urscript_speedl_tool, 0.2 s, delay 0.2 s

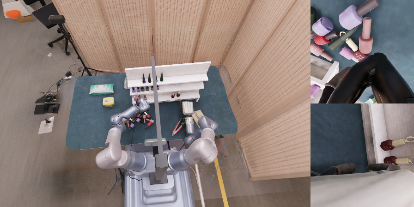R 199 1180 590, -52 69 50, 3 -56 82, 22, tips -11 94 114, -30 115 140, -36 77 107, -45 70 82, -59 66 70. L -250 1226 506, 5 85 52, -89 27 -36, 36, tips 0 89 119, 17 121 146, 21 79 91, 37 76 80, 50 77 62. Camera 1289, 0 89 46, 100 0 0

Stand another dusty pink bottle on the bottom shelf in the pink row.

speedl(in_tool([0.000, 0.000, 0.000, 0.00, 0.00, 0.00]), a=5) # right
rq_move(184) # right
set_thumb([0.000, 0.000, 0.000]) # right
set_index([0.000, 0.000, 0.000]) # right
set_middle([0.000, 0.000, 0.000]) # right
set_ring([0.000, 0.000, 0.000]) # right
set_little([0.000, 0.000, 0.000]) # right
speedl(in_tool([0.097, -0.003, 0.020, 0.04, 0.04, 0.08]), a=5) # left
rq_move(145) # left
set_thumb([0.000, 0.000, 0.000]) # left
set_index([0.000, 0.000, 0.000]) # left
set_middle([0.000, 0.000, 0.000]) # left
set_ring([0.000, 0.000, 0.000]) # left
set_little([0.000, 0.000, 0.000]) # left
